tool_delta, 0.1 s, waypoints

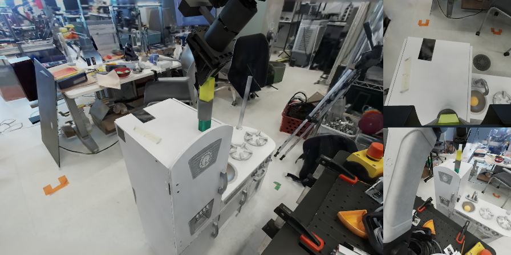R 38 184 484, -49 78 39, 62 0 78, 27. Camera 997, 0 57 82, 100 -1 0

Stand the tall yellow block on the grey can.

R500500505500501500473
